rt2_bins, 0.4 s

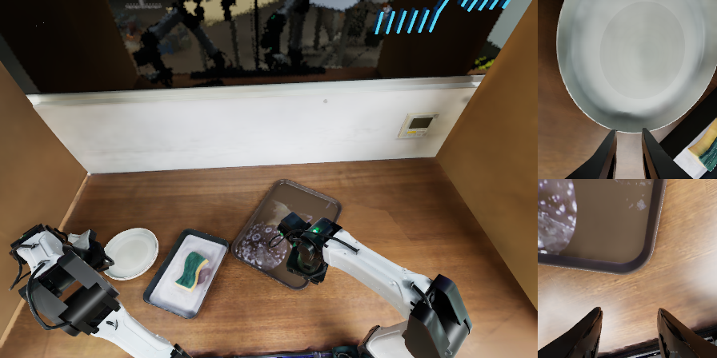R 209 -83 133, 5 4 -100, -46 -89 -6, 41. L 287 510 99, 23 -24 -94, 44 -84 32, 19. Camera -69 26 889, 65 -3 -76, -6 -100 -1

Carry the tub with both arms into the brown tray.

0 131 164 126 131 128 133 142 130 110 127 134 121 102 142
